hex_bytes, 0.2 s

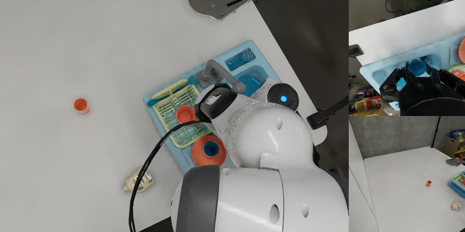R 203 1021 238, -5 99 9, -98 -3 -20, 58. Camera 1097, 0 97 24, 100 0 0

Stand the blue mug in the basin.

8028067FF800800800CD4
